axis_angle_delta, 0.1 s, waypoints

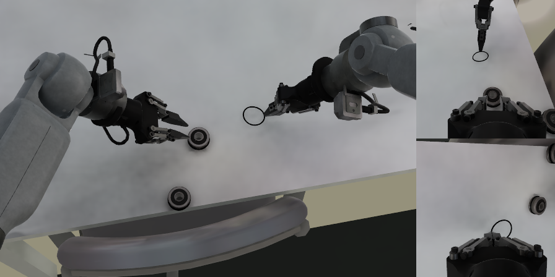R 569 -184 26, 16 48 -86, 7 87 49, 1. L 548 -17 62, -5 -67 -74, -100 8 0, 25. Camera 118 17 1083, 37 -7 -93, -18 -98 0

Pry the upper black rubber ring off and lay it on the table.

right position: 0.2 -0.3 -0.7; rotation: -0.92 -0.40 0.01 1.2; gripper: 0.0
left position: 0.0 0.1 -0.1; rotation: -0.28 -0.61 0.74 0.5; gripper: 2.5
